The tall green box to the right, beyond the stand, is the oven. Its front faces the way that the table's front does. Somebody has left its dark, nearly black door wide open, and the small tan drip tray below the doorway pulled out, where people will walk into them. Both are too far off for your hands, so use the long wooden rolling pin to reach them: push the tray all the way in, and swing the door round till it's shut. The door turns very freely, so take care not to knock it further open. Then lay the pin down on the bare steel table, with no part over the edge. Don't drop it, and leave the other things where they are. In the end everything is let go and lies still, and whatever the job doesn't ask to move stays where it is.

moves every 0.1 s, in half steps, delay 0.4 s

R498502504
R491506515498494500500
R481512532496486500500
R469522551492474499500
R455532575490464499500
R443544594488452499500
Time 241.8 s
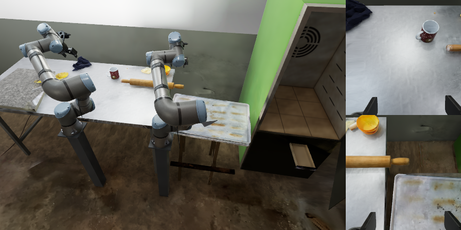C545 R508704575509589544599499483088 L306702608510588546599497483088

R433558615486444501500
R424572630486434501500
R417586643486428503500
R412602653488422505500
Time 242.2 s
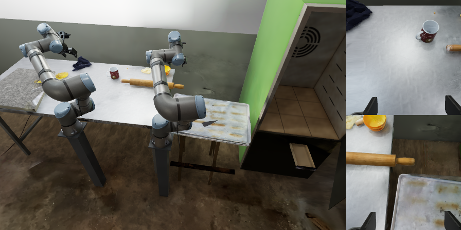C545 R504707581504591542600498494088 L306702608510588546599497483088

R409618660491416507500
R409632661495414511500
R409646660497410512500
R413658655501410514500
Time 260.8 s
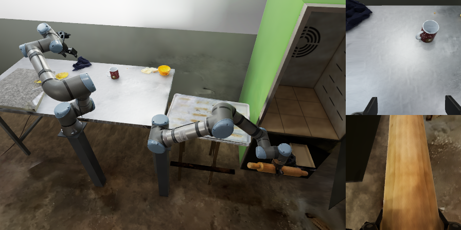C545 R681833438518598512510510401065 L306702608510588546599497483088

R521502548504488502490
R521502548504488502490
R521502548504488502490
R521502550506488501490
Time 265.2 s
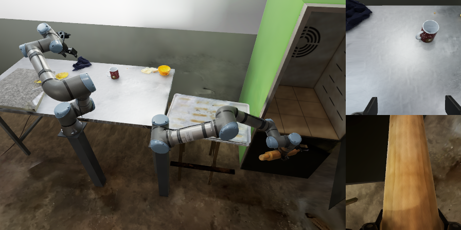C545 R698833471508596525536521409065 L306702608510588546599497483088

R499502506
R499502506
R499502506
R498502504
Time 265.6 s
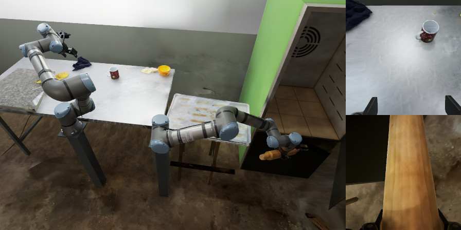C545 R699833472508596526536521409065 L306702608510588546599497483088

R498502504
hold
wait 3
R501496464496500498490
R500490371486502497490
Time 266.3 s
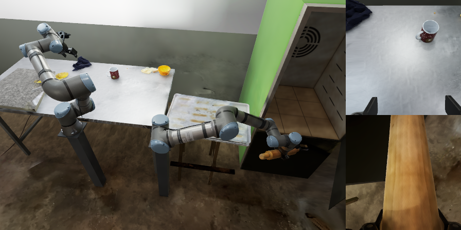C545 R698834473508596526536521409065 L306702608510588546599497483088

R489476236468506497490
R488476248470506497490
R490478296476506498490
R466462214464508499490
R470466274472506501490
R430446149456508504490
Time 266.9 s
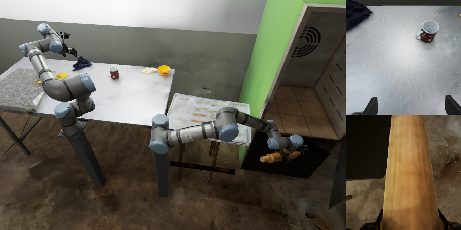C545 R698833456508598519536514408065 L306702608510588546599497483088

R440450216464508503490
R453456282472506503490
R414440211463508508490
R430448276471506507490
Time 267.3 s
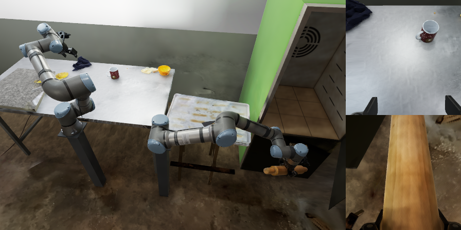C545 R694831427508599506533503406065 L306702608510588546599497483088

R384430194461508512490
R404440258469506509490
R382432238467506513490
R409444306475506510490
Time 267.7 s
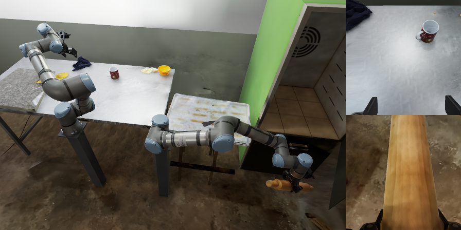C545 R686827395506600492531491405065 L306702608510588546599497483088

R418448333479506510490
R443460385484504506490
R463468427490502503490
R480476456494502501490
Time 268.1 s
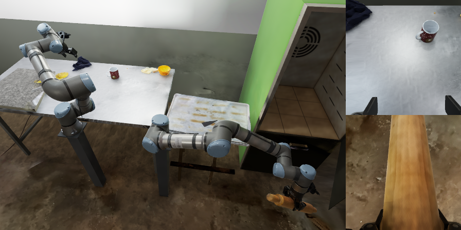C545 R673821365500598479530480407065 L306702608510588546599497483088

R490480475
R494486484
R497486488
R499488490
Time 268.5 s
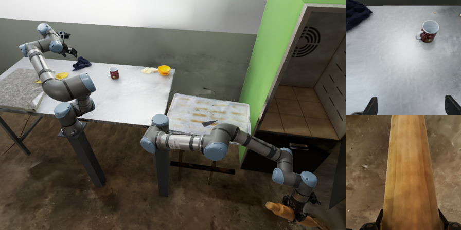C545 R667817353497596474529476407065 L306702608510588546599497483088

R499490494
R500494496
R502496500
hold
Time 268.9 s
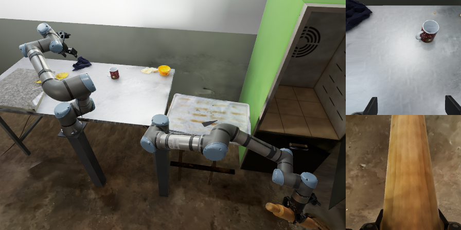C545 R666816351497596473529475408065 L306702608510588546599497483088

hold
hold
hold
R500504502
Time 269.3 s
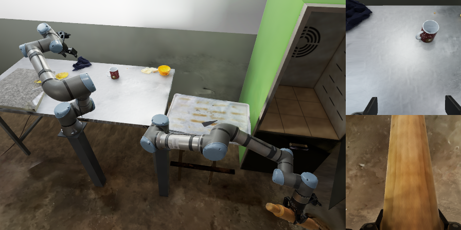C545 R666815350497596473528474408065 L306702608510588546599497483088

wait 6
R502502500501500494490
R504502500501500486490
R508500501503498470490
R514492499504498453490
R516488496503498443490
R518488498504498437490
R518486498504498435490
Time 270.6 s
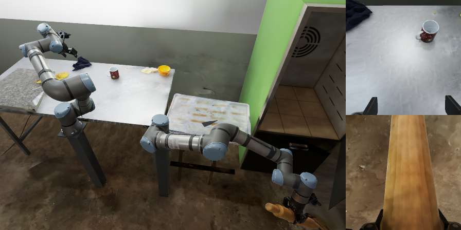C545 R667817351501596473528474407065 L306702608510588546599497483088

R518484498504498433490
R518484500504498435490
R516484500504500435490
R511484511503500449490
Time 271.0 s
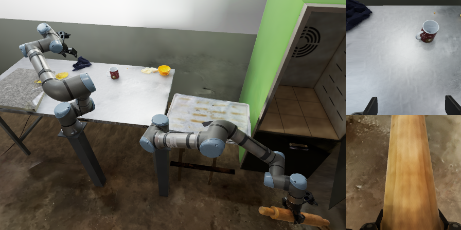C545 R669817351523594475522470407065 L306702608510588546599497483088

R506486520502500462490
R503488530502500476490
R500490538501500486490
R490488537501498492490
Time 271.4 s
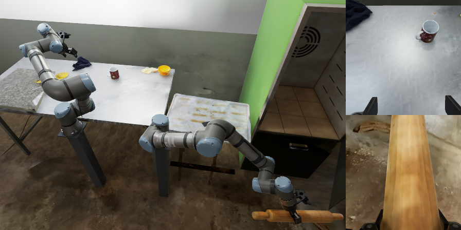C545 R671816351547585477514467407065 L306702608510588546599497483088

R484486540502496496490
R481484530502494498490
R474482525502492498490
R468480519502492498490
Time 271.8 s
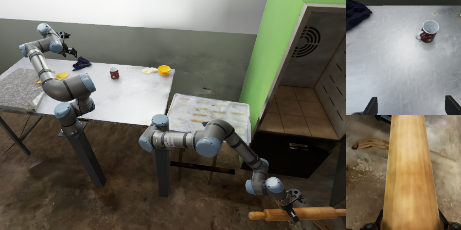C545 R671816355555580477510466406065 L306702608510588546599497483088

R463480516502490498490
R459478514504490498490
R457478512504488498490
R455478510504488498490
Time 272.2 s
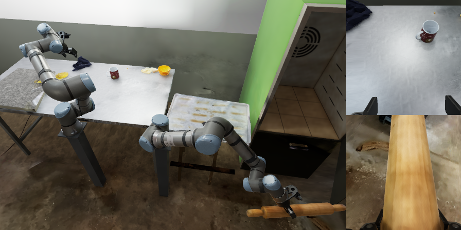C545 R669815359556580479512467406065 L306702608510588546599497483088

R455478512504488496490
R455478512504488496490
R455476512504488496490
R457476514504488498490
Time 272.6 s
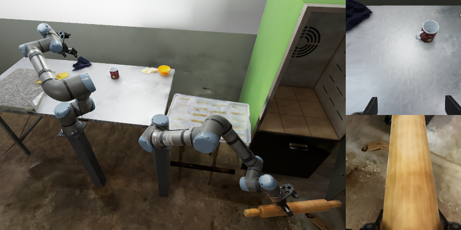C545 R664813361558580483517469406065 L306702608510588546599497483088

R457476516504488498490
R457476516504488498490
R458476518504488498490
R458476520504488498490
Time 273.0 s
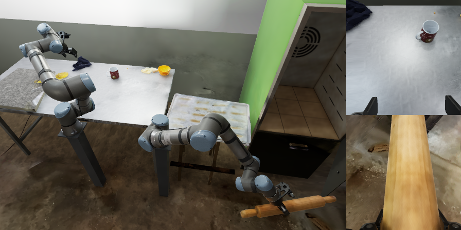C545 R658811363559580488521470407065 L306702608510588546599497483088

R460476522504486498490
R460476522504486498490
R462476524504486498490
R462476524504486498490
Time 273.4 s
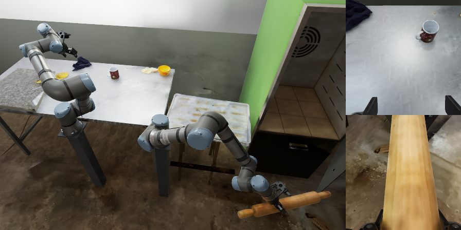C545 R653809365560579492525472408065 L306702608510588546599497483088

R462476526504486498490
R462476526504486498490
R462476528506486497490
R465476530506486497490
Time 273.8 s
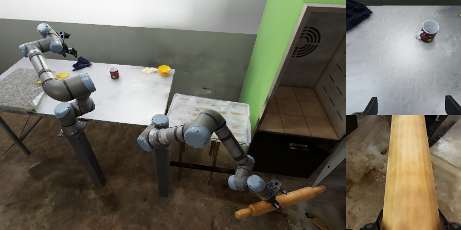C545 R649807368561579497530473409065 L306702608510588546599497483088

R465476532506486497490
R467476531506486497490
R469476533506486499490
R471476535506486499490
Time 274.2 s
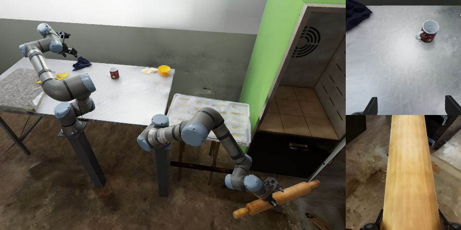C545 R644805371562579502535474410065 L306702608510588546599497483088

R471476537504484500490
R474476539504484500490
R476476541506484499490
R480476540506484499490
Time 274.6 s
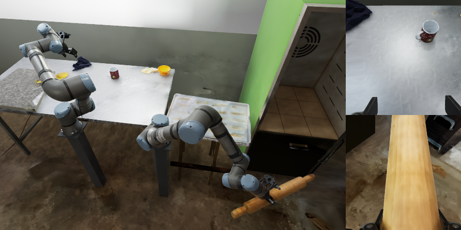C545 R641802375562578508541476412065 L306702608510588546599497483088

R482476542506484499490
R484476542506484499490
R488476541506484497490
R492476543506484499490
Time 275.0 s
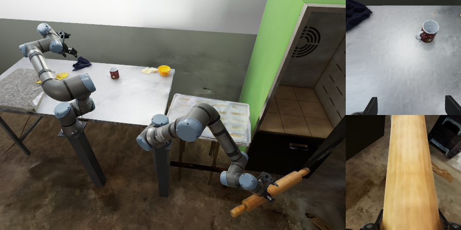C545 R638800380561578513546478414065 L306702608510588546599497483088

R494476545506484499490
R498476546506484499490
R499476548506486499490
R499476548506488499490
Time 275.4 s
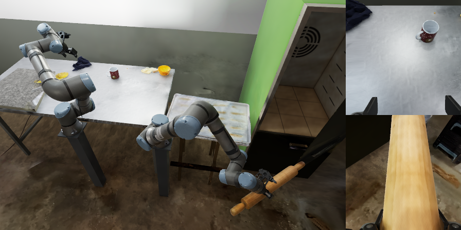C545 R636797385560577519552480417065 L306702608510588546599497483088

R499478548506490499490
R499478548504490500490
R499480548504490500490
R499480550504490500490
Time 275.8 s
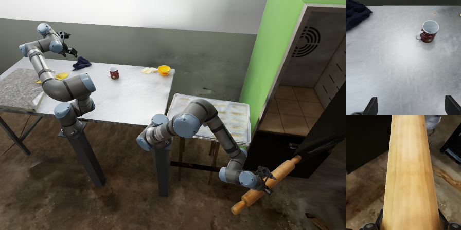C545 R636795390559577525557482420065 L306702608510588546599497483088

R501480550504490500490
R501480550506492499490
R501480550506492499490
R501480550506494499490
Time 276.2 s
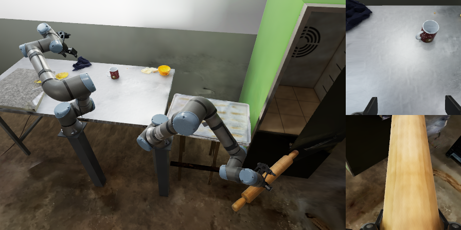C545 R636793396558576528560484422065 L306702608510588546599497483088

R501480550504494500490
R501480548504494500490
R501482548504494500490
R501482548504494500490
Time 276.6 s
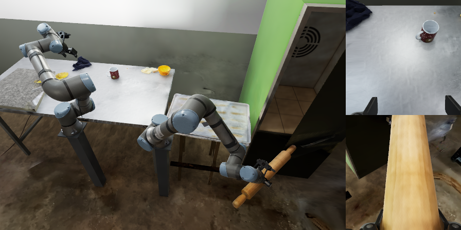C545 R636791402557576532562485423065 L306702608510588546599497483088

R503482550504494502490
R503482550504494502490
R505482550506494501490
R505482550506494499490
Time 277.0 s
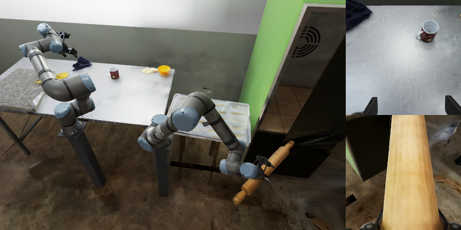C545 R636789408556575534564486425065 L306702608510588546599497483088

R505482550506494499490
R505480550504494500490
R507480550504494500490
R507480550504494500490
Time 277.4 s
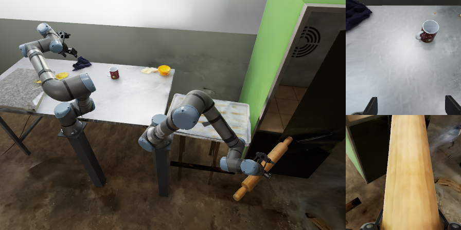C545 R636788413555575537566488426065 L306702608510588546599497483088

R509482549504494502490
R509482549504494502490
R509482549504494502490
R509482549504494502490
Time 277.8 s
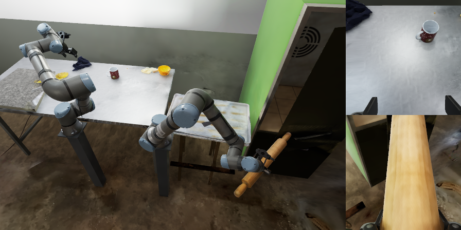C545 R637786419554574539568489427065 L306702608510588546599497483088

R507482550506494499490
R507482548506494499490
R507482548506494499490
R509482547504494500490
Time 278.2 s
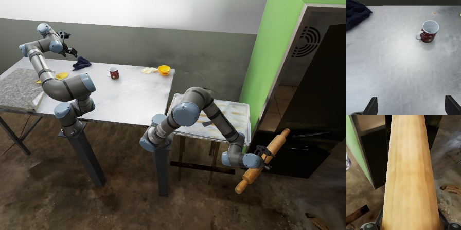C545 R638784425553574542570491429065 L306702608510588546599497483088

R509482547504494502490
R509482549504494502490
R509482549504494502490
R509482549504494502490
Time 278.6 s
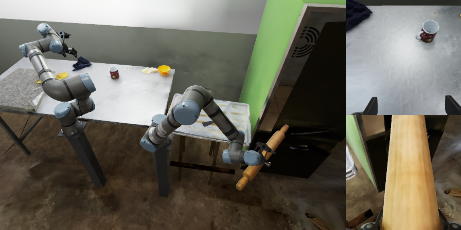C545 R639782430552573545571492430065 L306702608510588546599497483088

R509480549504494500490
R509482547504494500490
R511482547504494500490
R511482547504494502490
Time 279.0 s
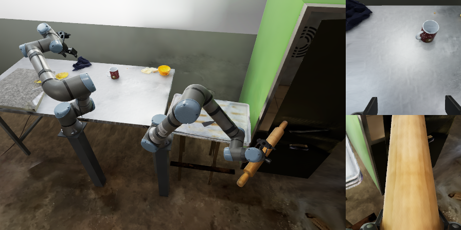C545 R640781436550573547573494432065 L306702608510588546599497483088

R513482549504494502490
R513482549506494501490
R515480547506494499490
R515480547504494500490
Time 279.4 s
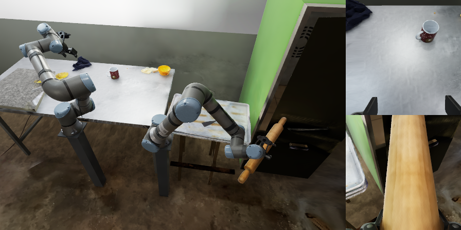C545 R642779442549572549575495434065 L306702608510588546599497483088

R515478547504494500490
R517478547504494500490
R517478547504494500490
R517480547504494500490
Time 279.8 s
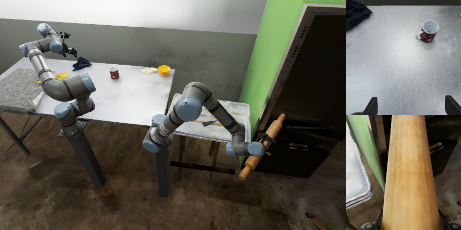C545 R643778447547572552576497435065 L306702608510588546599497483088

R516480543504494500490
R516482541504494500490
R516482539504494502490
R515484535
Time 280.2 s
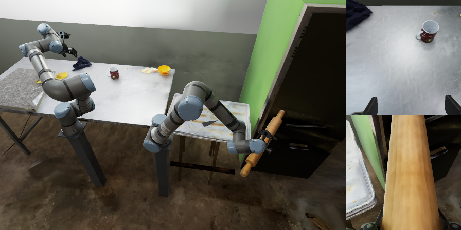C545 R645776453545571554578498437065 L306702608510588546599497483088

R513486533
R511488529
R510490525
R508490523502498500490
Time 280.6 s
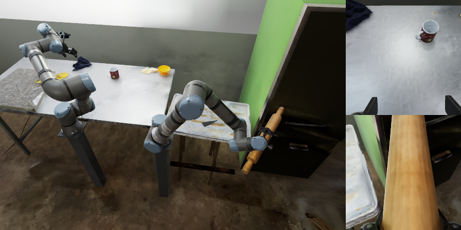C545 R647774457544570556579499439065 L306702608510588546599497483088

R508490521
R508490517
R508492515
R505492512
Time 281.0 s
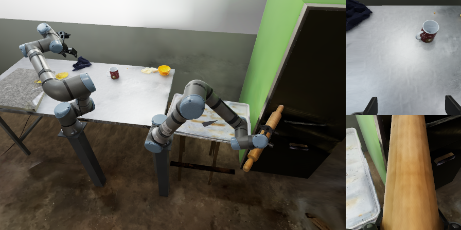C545 R648774461543570557580500440065 L306702608510588546599497483088

R505494508
R499492494
R494492482
R487490471
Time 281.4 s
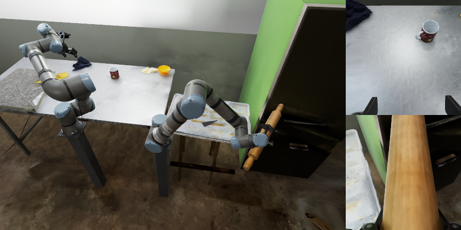C545 R648773463543570557580500440065 L306702608510588546599497483088

R482488464
R480486460
R482488462500498500490
R478486464500494500490
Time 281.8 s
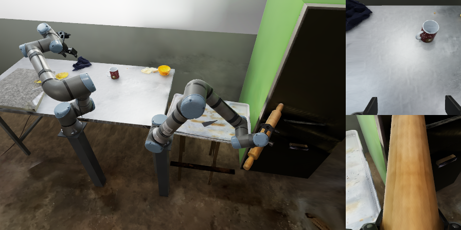C545 R648773462543570557580500440065 L306702608510588546599497483088

R474484464500488500490
R472480464502484498490
R475480470502486498490
R473480470502482498490
